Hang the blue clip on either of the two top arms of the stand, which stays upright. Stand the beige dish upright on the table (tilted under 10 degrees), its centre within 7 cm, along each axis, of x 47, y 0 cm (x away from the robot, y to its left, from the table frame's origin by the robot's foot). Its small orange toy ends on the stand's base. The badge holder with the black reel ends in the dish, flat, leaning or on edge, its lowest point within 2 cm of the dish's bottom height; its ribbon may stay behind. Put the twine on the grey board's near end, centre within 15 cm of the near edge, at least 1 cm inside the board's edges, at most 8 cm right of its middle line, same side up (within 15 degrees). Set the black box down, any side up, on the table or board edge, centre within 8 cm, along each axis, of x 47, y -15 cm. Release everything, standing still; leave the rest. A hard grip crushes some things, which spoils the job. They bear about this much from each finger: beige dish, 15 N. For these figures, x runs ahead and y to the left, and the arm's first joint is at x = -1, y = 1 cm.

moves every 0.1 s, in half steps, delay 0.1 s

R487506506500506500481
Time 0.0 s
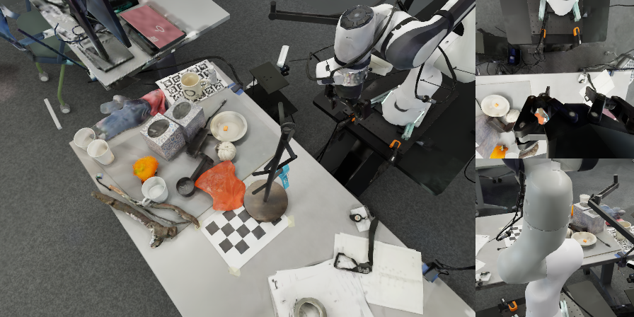C562 R587694397521597491560480423087e675594456

R475514510502510501481
R446528522504522501483
R422540530505532504494
R389556543507544505500
R367566552509552504500
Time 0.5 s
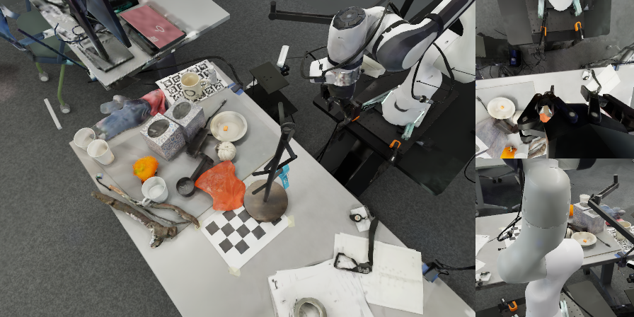C562 R582698400519598490552482417068e672594454

R350572556511558504500
R342578555511562504500
R336580553511564504500
R335580551511564504500
R334580552511564504500
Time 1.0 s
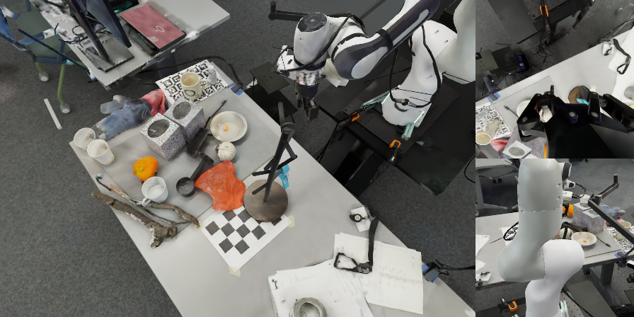C562 R557711412511599491520489403069e656596445

R333580552511564504500
R332580554509564504500
R332582554509564504500
R334580554511562504500
R334580552511562504500
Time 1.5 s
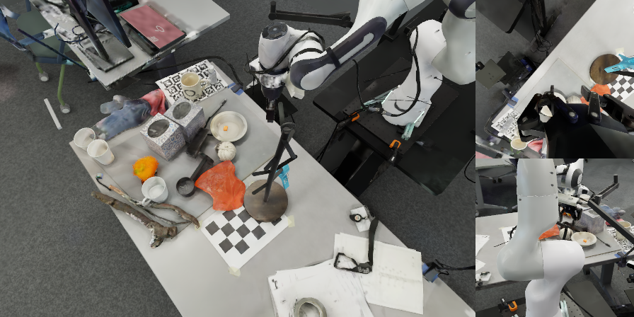C562 R528727424505600494477495403069e632607434

R350572545509556504500
R363566540509550505500
R390552531507544505500
R412540522507540505500
R420542519505528504500
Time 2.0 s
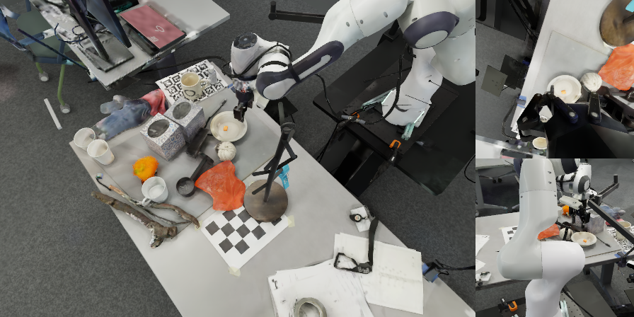C562 R508739432501600499449500414069e615621429

R422548519502518501500
R425560523500510500500
R428572526498506499500
R443566519
R456556509
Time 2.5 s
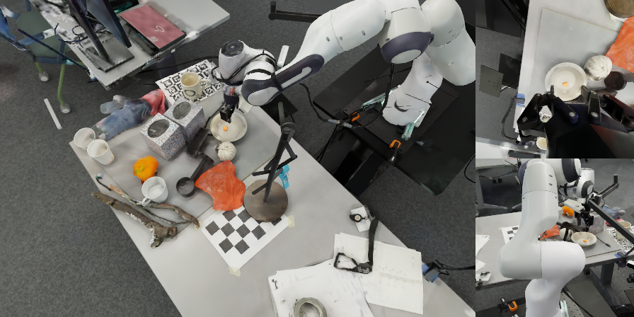C562 R498747437499600501443501418069e608631428

R468532499
R477514493
R485502490
R489496489
R495498492
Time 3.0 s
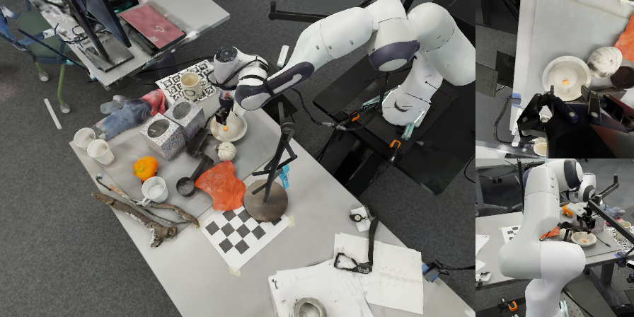C562 R494753438499600502442501418069e603638429

R497498492
R497500497
hold
hold
hold
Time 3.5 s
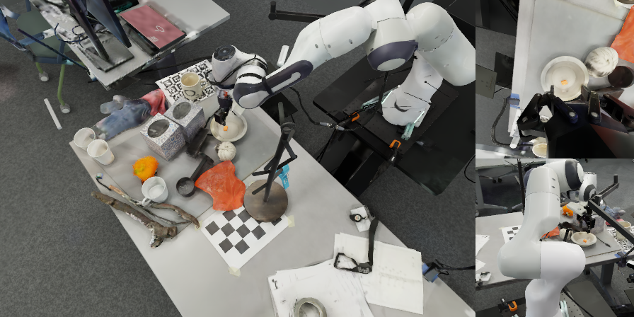C562 R493753438500600500442500419069e603638430

hold
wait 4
R500514500
R500530500
R500560500
R496586499
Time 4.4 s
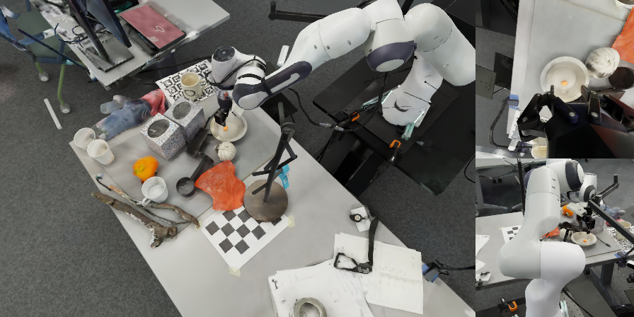C562 R494755437501600499442500418069e602640430

R491596501
R486598503
R483578504
R481558504502500505500
R482532502502500507500
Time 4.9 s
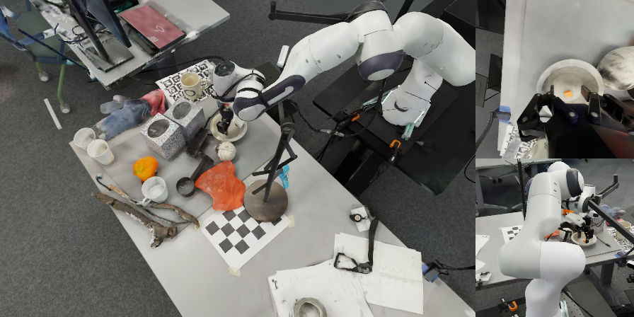C562 R495772437503600499442501418069e598648429

R483512500502500507500
R485502501500502506500
R487498501
R489500502
R490502503
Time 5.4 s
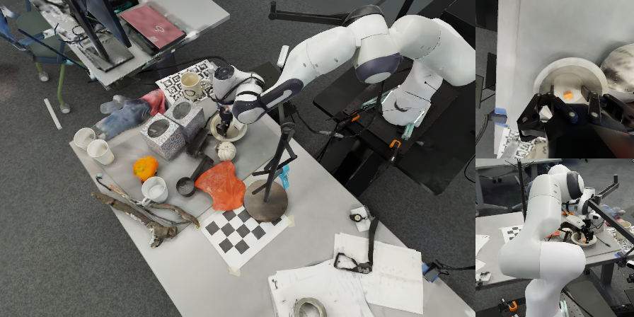C562 R494773437502600500442501418069e598650429

R491502501
R496502500
hold
hold
hold
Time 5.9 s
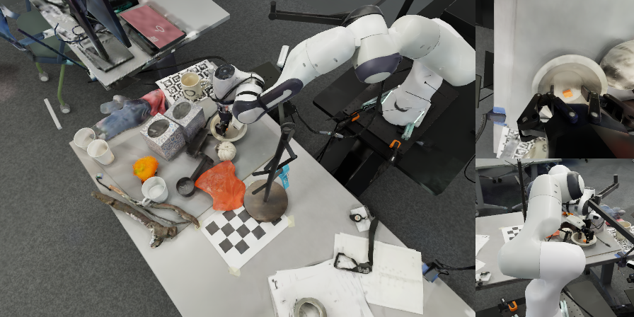C562 R493773437500600500442500418069e598650430

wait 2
R516500504
R528500506
R556500515
R581496518
R613488513
R638490510
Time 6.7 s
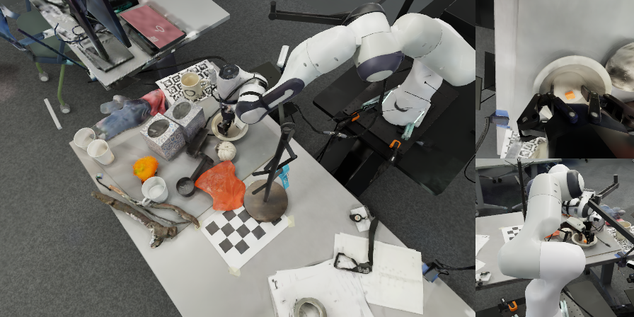C562 R497775440498600500440499420069e600646429

R650490476500496496500
R656490446500496496500
R655490418500496496500
R653488402500496496500
R650488399
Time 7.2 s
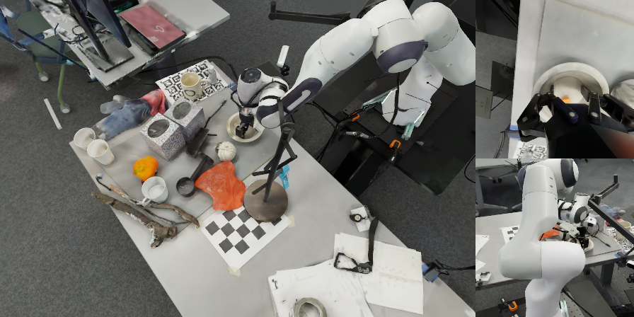C562 R515775433498600500441499419069e606635424

R647488400
R644488403
R641488406
R636488406
R634488406
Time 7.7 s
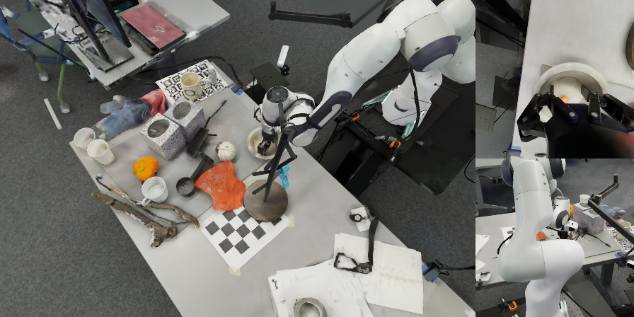C562 R538775411499600500442500418069e618625415

R630488406
R628490405
R624490406
R619486406
R617486406
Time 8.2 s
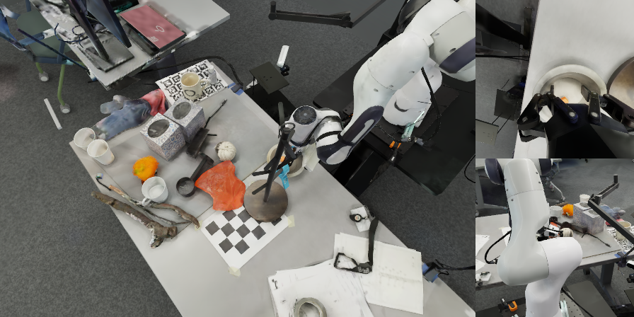C562 R556775393500600501442500418069e627621408

R613486406
R610486407
R608486408
R597488419
R589488429
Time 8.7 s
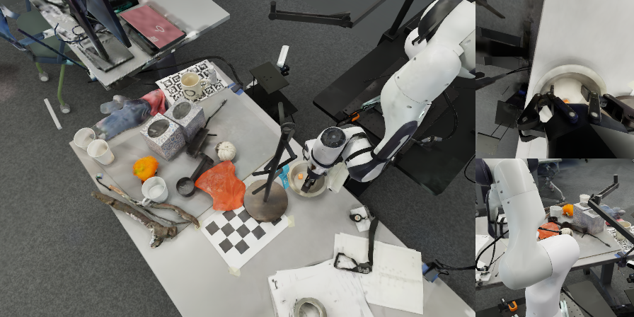C562 R577775371500600500443500418069e638619401

R567486453
R549480472
R518462503498502499490
R498446527498502499490
R476440551501502498492
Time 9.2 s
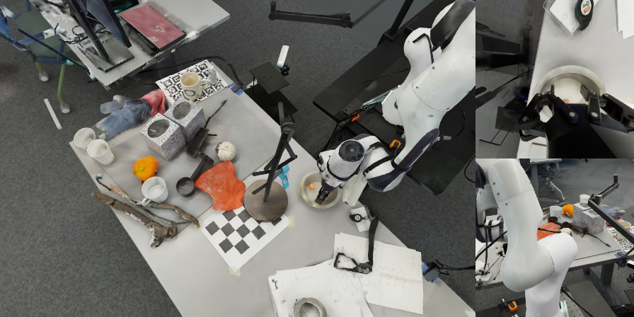C562 R584775363499600500442500418063e643618398

R468438563
R475450561501496496500
R484460554502494494500
R498472538502494494500
R509480527503494493500
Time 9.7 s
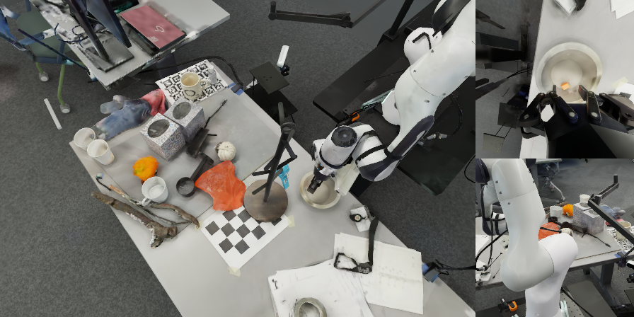C562 R576768370497600499440498420059e643614403

R516484519502492494500
R518486515502492494500
R518484515502494494500
R516484515502494494500
R514484514502494494500
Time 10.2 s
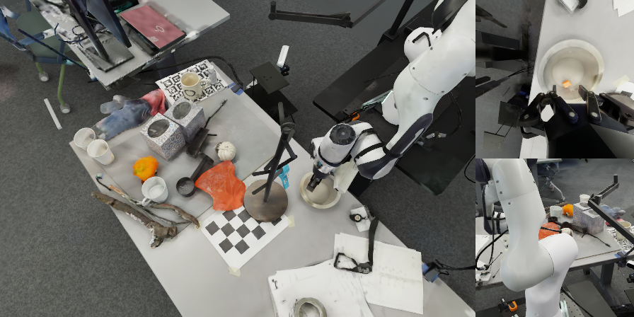C562 R576767372499600500441499419059e643613404

R509488510
R504492506
hold
hold
R499504497
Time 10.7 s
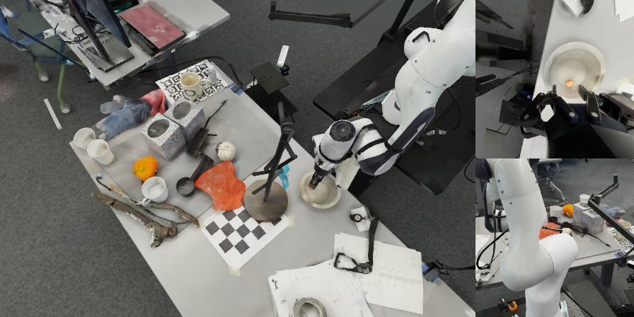C562 R578765373501600500442500418059e644611406

R499504497
R499504497
R499504497
R498504499
R498504499
R496504500
R496504500
R496504500
R496504499
R496504499
R497502497
R497500497
R495500496
